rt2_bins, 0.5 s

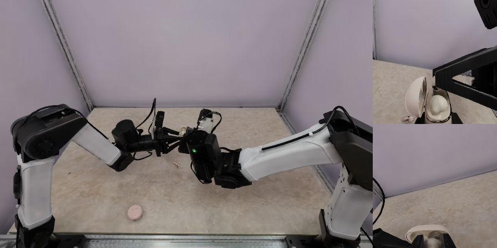R 289 -23 224, 97 19 -13, 13 -92 -36, 18. L 291 14 189, 9 -99 10, -98 -7 18, 23. Camera -179 -11 642, 77 1 -64, 1 -100 -1

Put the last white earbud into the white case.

0 128 128 127 128 128 128 213 128 128 128 128 128 128 208
